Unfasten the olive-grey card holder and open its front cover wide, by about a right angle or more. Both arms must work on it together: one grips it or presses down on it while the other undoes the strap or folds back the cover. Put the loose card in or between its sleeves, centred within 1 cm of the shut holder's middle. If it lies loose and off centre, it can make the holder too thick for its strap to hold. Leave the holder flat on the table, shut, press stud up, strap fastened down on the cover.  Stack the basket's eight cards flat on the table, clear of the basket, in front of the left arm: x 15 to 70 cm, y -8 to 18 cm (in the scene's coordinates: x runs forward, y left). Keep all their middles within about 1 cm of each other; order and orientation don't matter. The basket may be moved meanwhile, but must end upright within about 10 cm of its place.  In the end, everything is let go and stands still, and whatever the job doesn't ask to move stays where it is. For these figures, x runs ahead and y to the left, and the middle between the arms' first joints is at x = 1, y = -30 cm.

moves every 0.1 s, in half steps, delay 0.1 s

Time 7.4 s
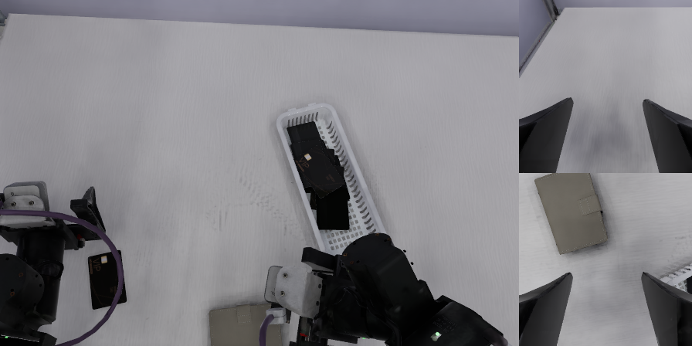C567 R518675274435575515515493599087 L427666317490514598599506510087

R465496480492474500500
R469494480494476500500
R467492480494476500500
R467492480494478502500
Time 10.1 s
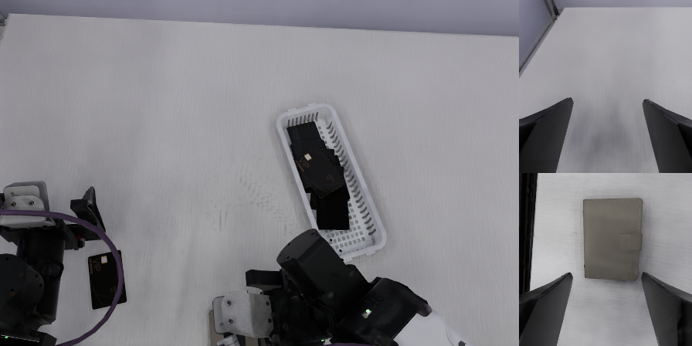C567 R506679266438578490487503599087 L427666317490514598599506510087

R483516515506506504500
R491518516506506504500
R495522512504506502500
R498522508502506500500
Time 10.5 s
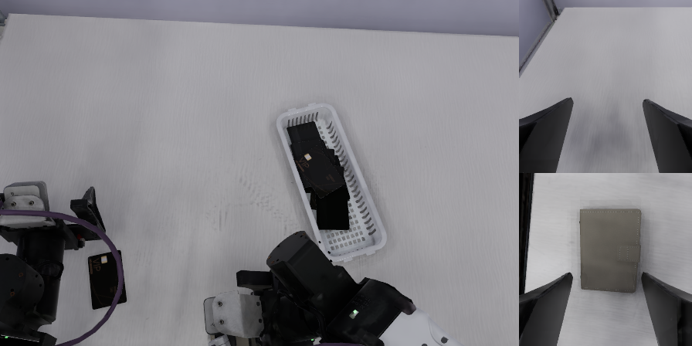C567 R503680267437577491487501599087 L427666317490514598599506510087

R504526504502506498500
R506528502502506498500
R508532500502506498500
R508536500500506498500
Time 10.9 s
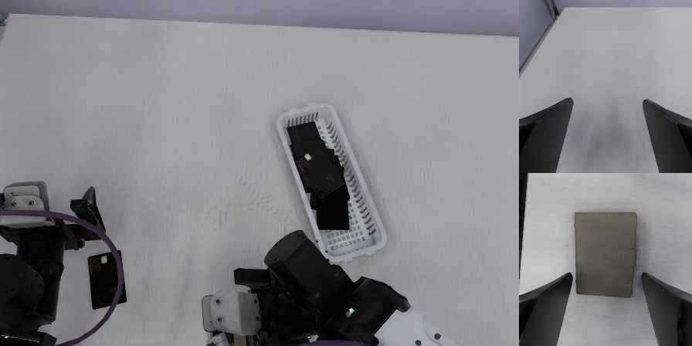C567 R502682268436576491487500599087 L427666317490514598599506510087

R508530500500506496500
R508524500500506498500
R508516500500506498476
R508516500500506498476
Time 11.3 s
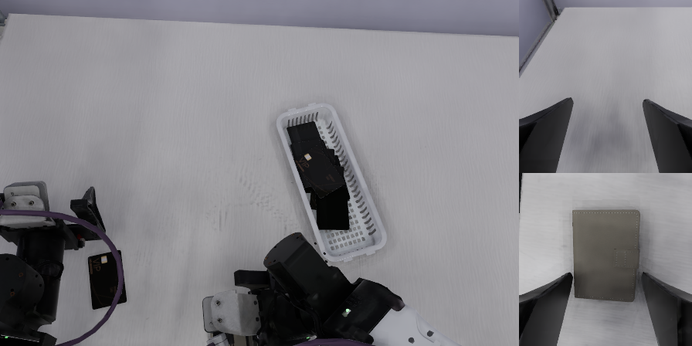C567 R502684268436577491487500599083 L427666317490514598599506510087

R510514499500506498483
R510514499500506498489
R510514499500506498489
R510514499502506498489
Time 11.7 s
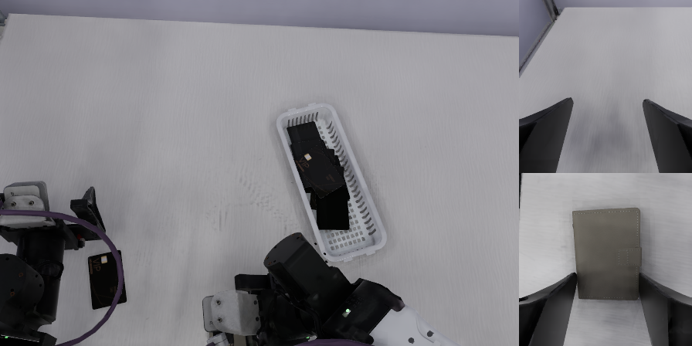C567 R502684268436576491487501599075 L427666317490514598599506510087

R510514499
R510514499
R510514499
R510514499
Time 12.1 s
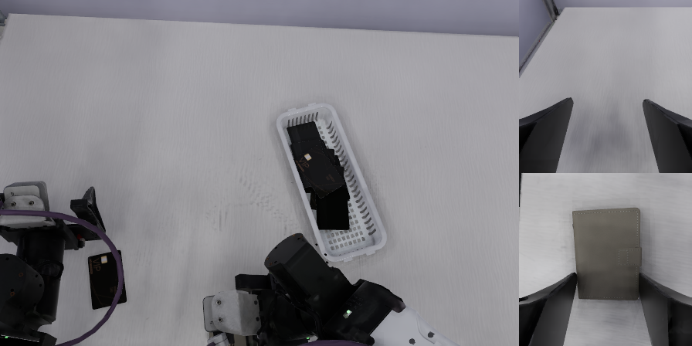C567 R502684268436576492488500599075 L427666317490514598599506510087

R510514499
R510514499
R510514499
R510514499
R510484501512504497490 L510498497494506492500
R510454501524504499490 L518496497489512483500
R510440503530504500490 L524492497487516479500
R507424518540502504490 L530482500484520469500
R508426534544500508490 L538484500480524463500
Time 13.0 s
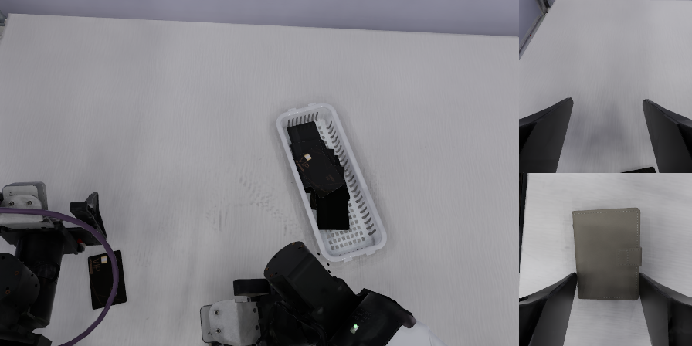C567 R501678267435576498487492599075 L429667316495519598600502505087

R510448542545496510490 L544488498476528459500
R506462544547490514490 L550492493472530457500
R503470550549486517490 L552496491470530456500
R495468558553484521490 L554492489470532454500
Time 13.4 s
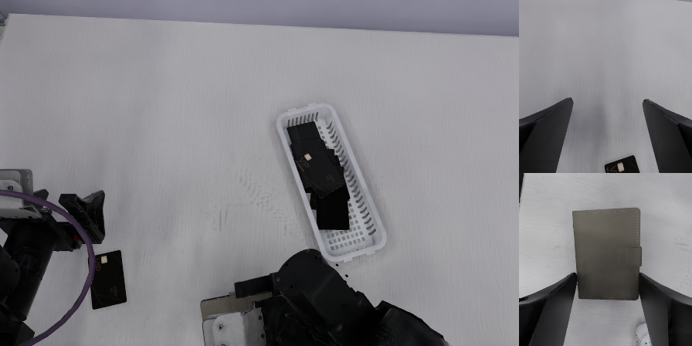C567 R501671270431572507484475595075 L433665316509528595599485495087

R492460571555482527490 L553488487472532453500
R486454575558480531490 L555482487472532453500
R482448571558478533490 L555478487474532453500
R477446567558476535490 L555476487474532453500
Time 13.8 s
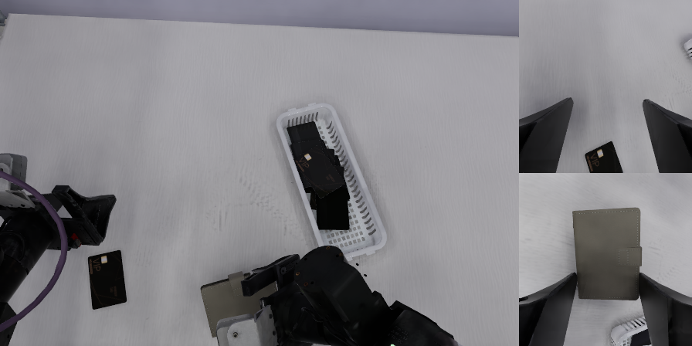C567 R501670277425564515479455587075 L439664315528537589593465485087

R477448565556474533490 L553480485472532453500
R479452565556474533490 L553484483470532454500
R481456563556474531490 L553482483470532454500
R481456559556474531490 L553478483472532453500
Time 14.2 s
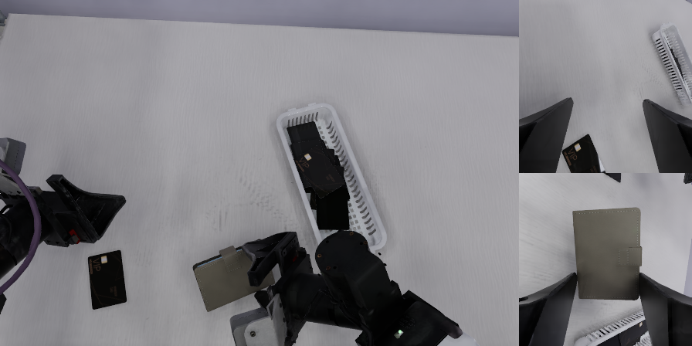C567 R499666286415550519477435572075 L445662313547540579582446479087

R481452557556474531490 L551476485472532453500
R481448555556474533490 L549474485472532453500
R485448555558474533490 L549472485472532453500
R485446553558474533490 L547470484472532453500
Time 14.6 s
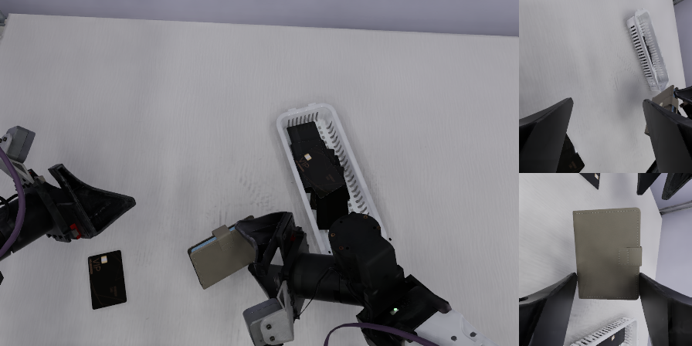C567 R496664294408536517479420556075 L451661312564539566567429478087

R485442555560474533490 L547468482472532453500
R485434555560474533490 L545466482472532453500
R483424559564474535490 L543466482474532453500
R485418561564476537490 L543464484474532453500
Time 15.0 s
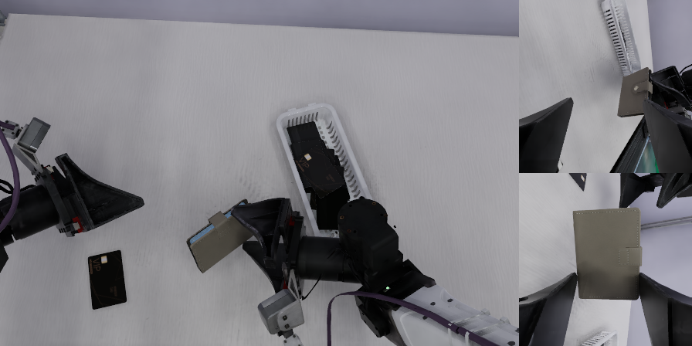C567 R495664300403523511483409538075 L457660310579533552548415481087

R487420559564476535490 L543462484476532453500
R491428551560478533490 L541458488480532457500
R496434538549482525490 L534458490486528465500
R501442522537490518490 L534458490488526467500
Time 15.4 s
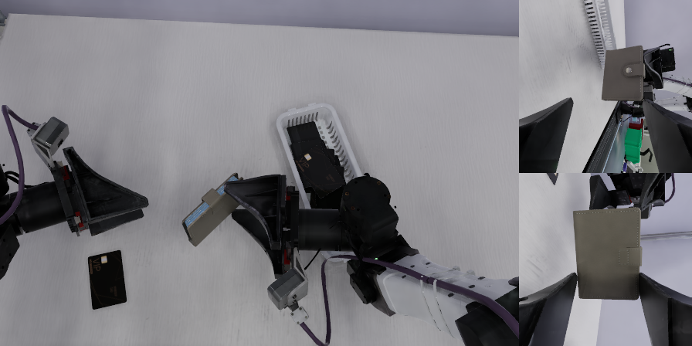C567 R492659308400508504493401516075 L462659309589523539529405490087

R505452512527494513490 L530460492488526469500
R507460510520500509490 L530464492488524471500
R507468514516502507490 L522472493491520476500
R509474516512504505490 L520470493493518478500
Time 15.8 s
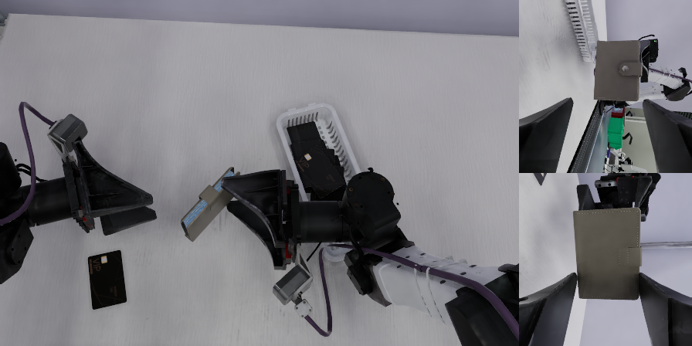C567 R491656309400503499497400507075 L465657308594514530516401495087

R509476516510504505490 L520472491493518478500
R509480516508504504490 L521476487491520478500
R507486512506504502490 L523480483489522479500
R502494508 L515482483491518484500
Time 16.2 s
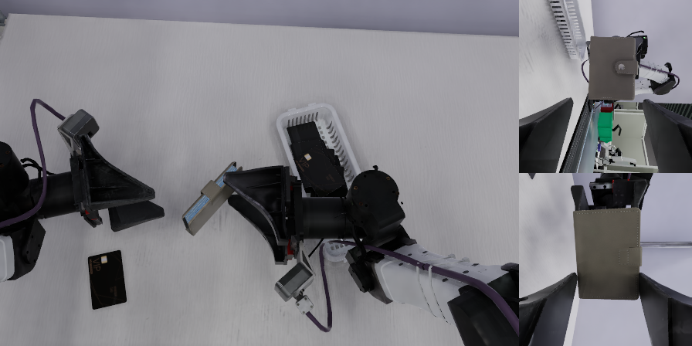C567 R492653310400501500499400502075 L468654309597505524506400498087

L509484485495512490500
L505484488500508494500
L503490490500506496500
L503496490498504498500
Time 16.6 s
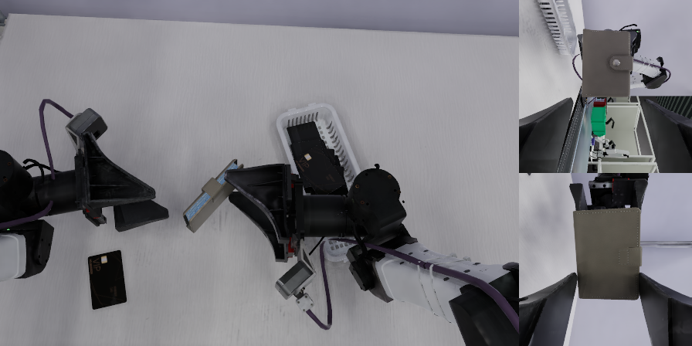C567 R492653311400500500500400501075 L469652308598501519501400499087

L504502492494504498500
L504504494494504500500
L504502496
hold
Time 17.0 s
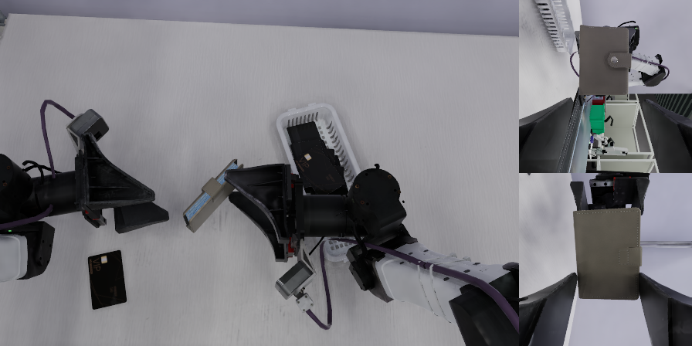C567 R492653311400500500500400501075 L469652307598500518500400500087

hold
hold
hold
hold
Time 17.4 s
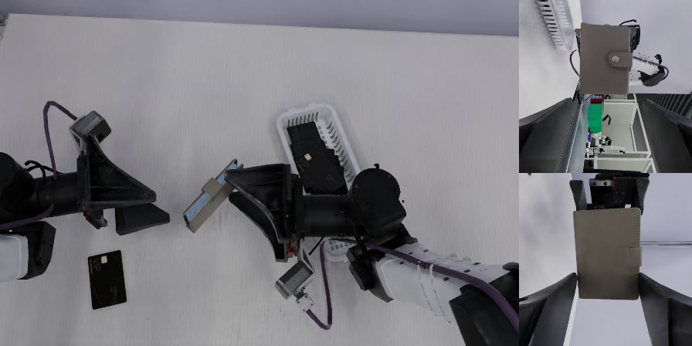C567 R492653311400501500499400502075 L469653306599500517500400503087

hold
L500496502
R500496498 L500494502
R500496498 L500494502
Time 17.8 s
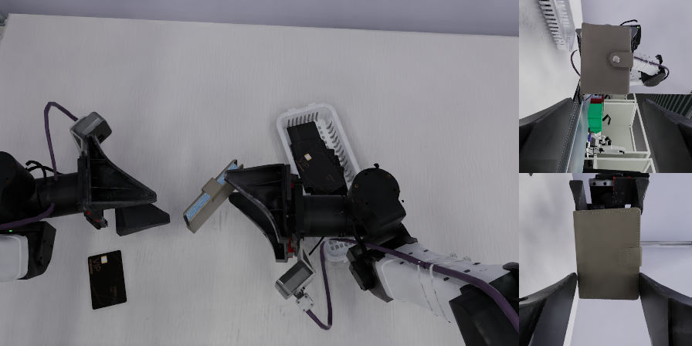C567 R492653311400501500499400502075 L469653306599501517500400503087

R500496498 L514496507504498498500
R500496498 L527498511
L533500514506498498500
L523504519
L517504523502494498500
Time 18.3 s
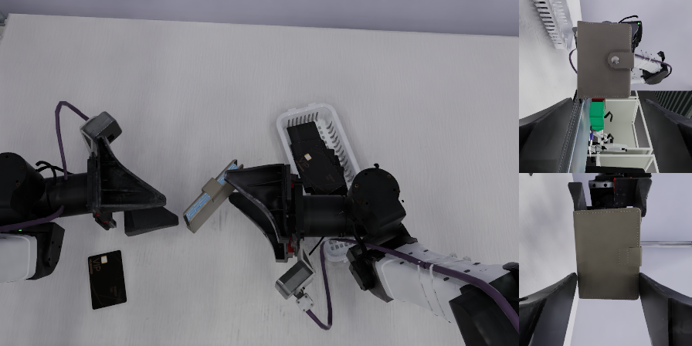C567 R492653311400501500499400502075 L473653305599500514500400501087

L513502523502492498500
L517502523502494498500
L517504521502494498500
L517504521502494498500
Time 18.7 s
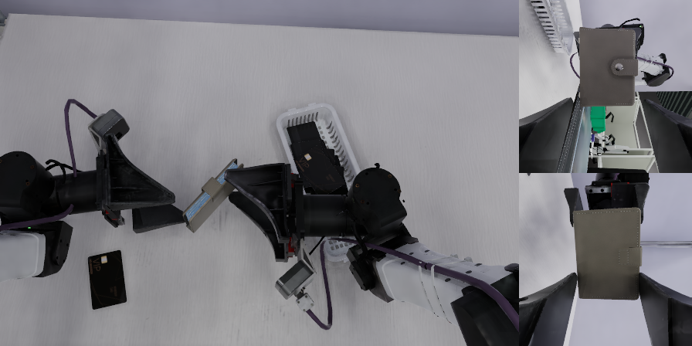C567 R492652311400501500499400501075 L476653307599500514500400499087

L517506521500492496500
L513504519500494496500
L507502520500494498500
L501498518500494498500
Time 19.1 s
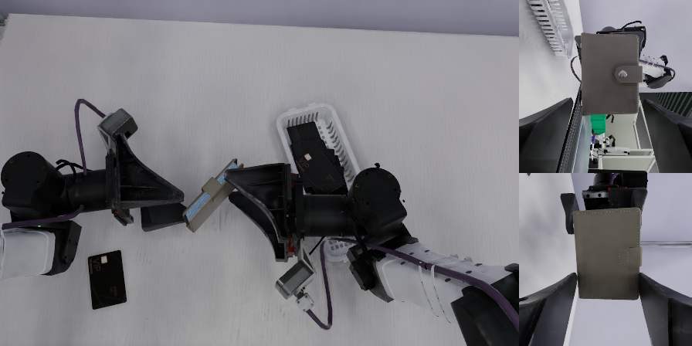C567 R492652311400501500499400501075 L478654307599499514499400499087

L499496516502494498500
L499498514500494498500
L499498514500494498500
L499500512
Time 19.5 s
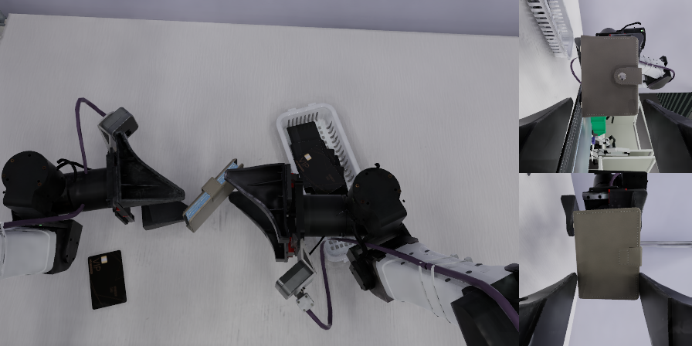C567 R492652311400501500499400501075 L479654308599499515499400499087

L499500510
L500502506
hold
hold
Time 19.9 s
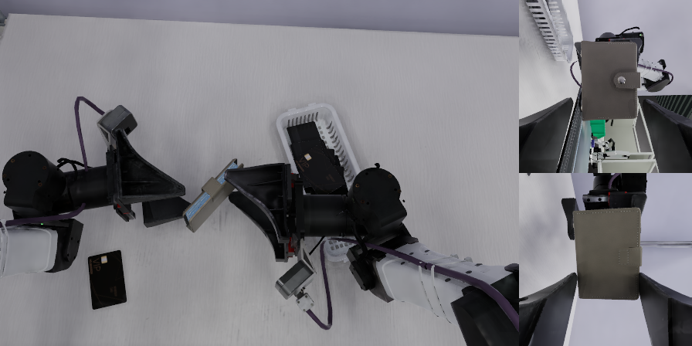C567 R492652311400501500499400501075 L479654310599498517498400499087

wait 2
L502500496500498500500
L506498494500494500500
L507498490500492502500
L511498485500492502500
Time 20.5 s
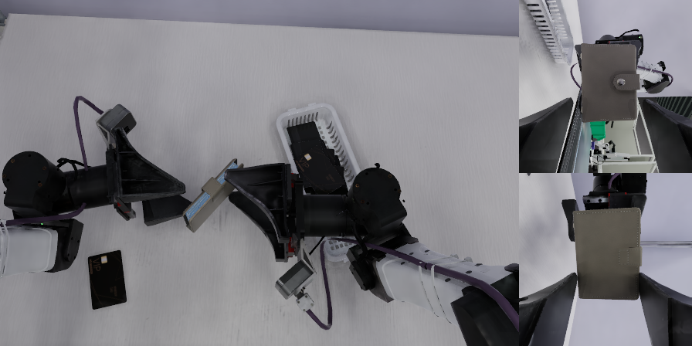C567 R492652311400501500499400501075 L479654310598498519498400499087

L515494479
L517488479
L515488479
L515490477
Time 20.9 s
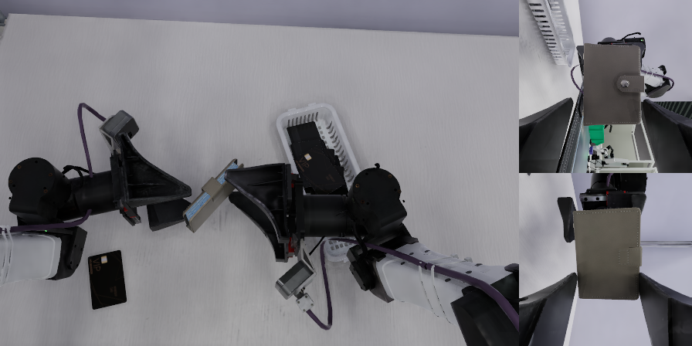C567 R492652311400501500499400502075 L481655309598499522498400501087

L515492477
L517490477
L511488479
L509488482
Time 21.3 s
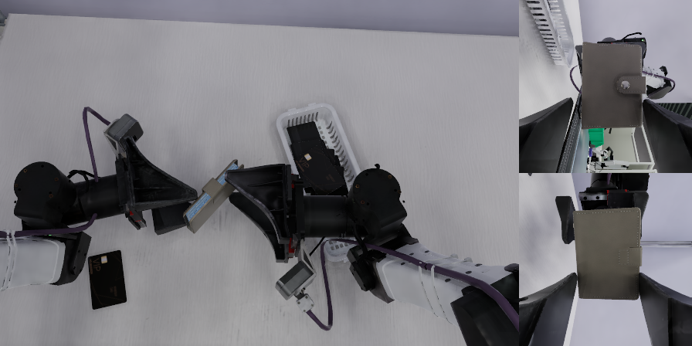C567 R492653310400501500499400502075 L482655308597499522499400501087

L505490482504502500476
L503490484504502500476
R500496502 L501492484504502502482
R498492502 L501494484502502502489
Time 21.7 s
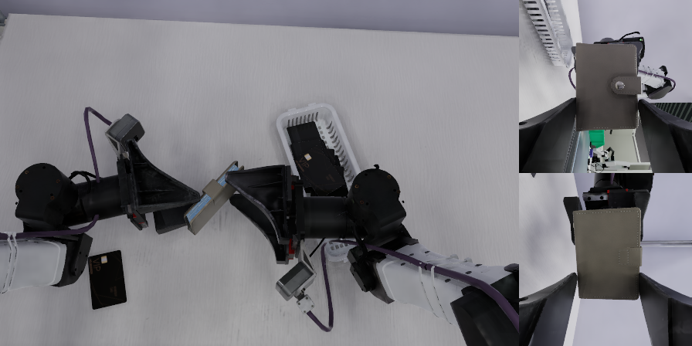C567 R492654310400502500498400503075 L483654308597498523498400500075

R498492502 L501494484502502502489
R498492504 L501494488502502500489
R500494506 L502498492
R500496508 L504498492
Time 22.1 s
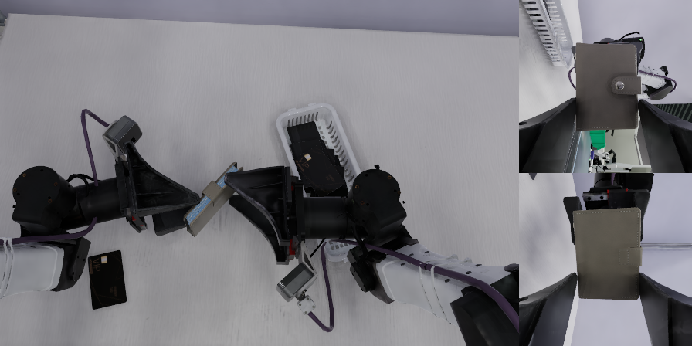C567 R492653310400501499499400502075 L483654307597499524499400499075

R500496508 L504498492
R500496506 L504498494
R500496506 L502498494
R500496506 L502498494
R500496506 L502498494
R500496506 L502498494
R500496506 L502498494
R500496506 L502498494
R500496506 L502498494
R500496506 L502498494
R500496506 L502498494
R500496506 L502498494
R500496506502502502514 L502498496
R500496506 L502500496
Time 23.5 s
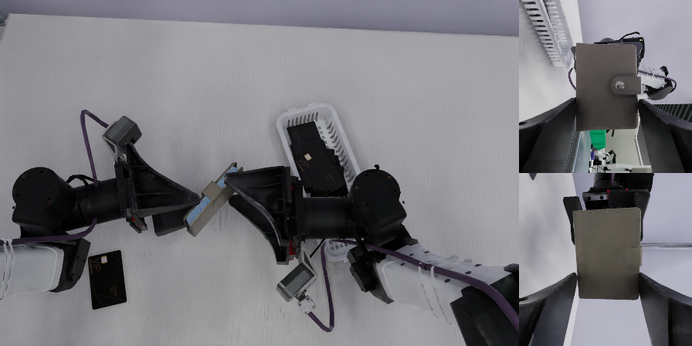C567 R492653310400501499499400502075 L483654307597499524499400499075

R500498506500502502496 L502500496
R500510492496496498489 L495502510
R499514486494492498492 L491506516496492502490
R499512486496492498500 L491512516492492502490
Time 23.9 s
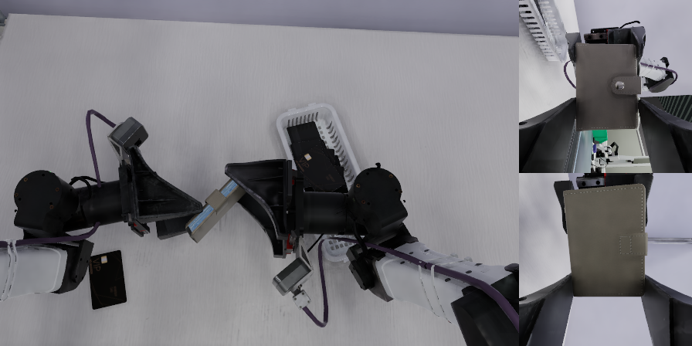C567 R492651312400500503500400499077 L484652304598497519498400496075

R499512486496492498500 L493512516492494502490
R499512488496494498500 L495510514492494502490
R499512488496494498510 L495510514494494502490
R499508488498494500510 L495508514496494502490
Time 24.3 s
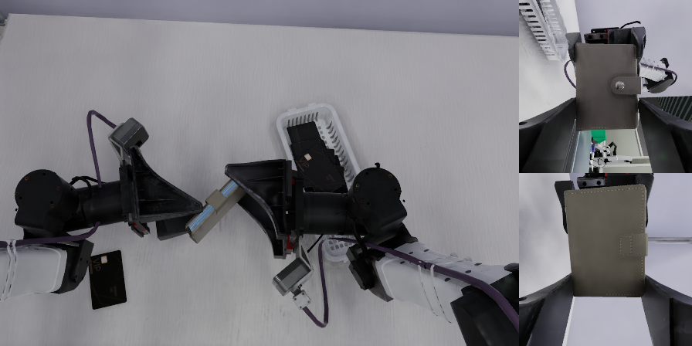C567 R492652312400500503500400501078 L484653304598498519498400498075

R499504490500496500508 L495504512
R500504492 L497498510504496500490
R500502492 L497496510506496500490
R502502492 L497496510506496500490
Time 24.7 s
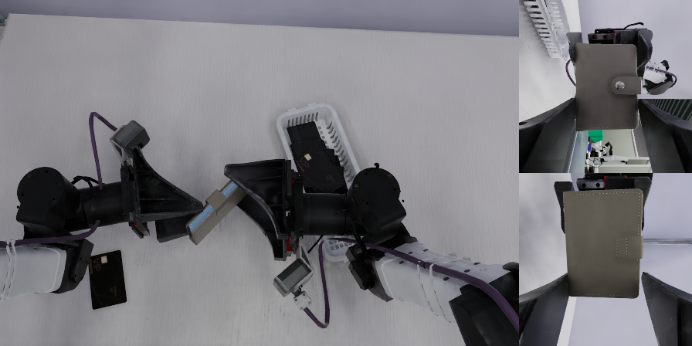C567 R492652312400500502500400501087 L484654304598499519499400502075

R523502475 L498496508504496500490
R546502458 L500496506
R551502447496502500500 L490500509510500505490
R545492450494508502500 L480506509521506513490
